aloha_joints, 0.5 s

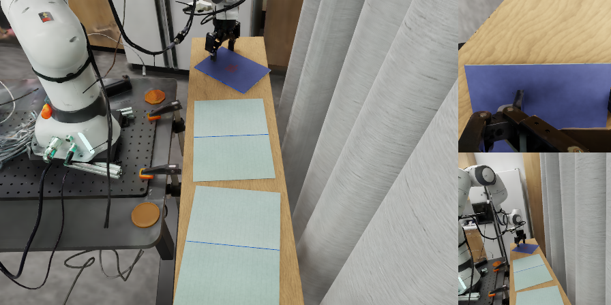R joints 33 30 13 -128 -14 151 99, 346 374 26, -8 -8 -99, 67 74 -11, 87. Camera 340 -615 748, 2 62 -79, 100 -3 0
[0.575, 0.516, 0.221, -2.233, -0.246, 2.629, 1.733, 0.99]

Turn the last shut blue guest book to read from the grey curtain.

[0.566, 0.483, 0.224, -2.301, -0.285, 2.681, 1.677, 0.99]
